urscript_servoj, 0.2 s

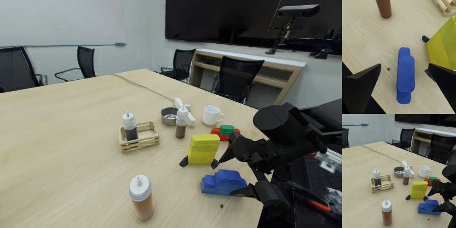R joints 49 107 64 -12 -2 -3, 296 344 96, 35 45 -82, 79 -61 1, 86. Camera 256 591 421, 65 -50 -57, -59 -81 4
servoj([0.8500, 1.8748, 1.1163, -0.2061, -0.0262, -0.0567])
rq_move(0)

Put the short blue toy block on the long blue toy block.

servoj([0.8500, 1.8450, 1.1468, -0.2648, -0.0262, -0.0567])
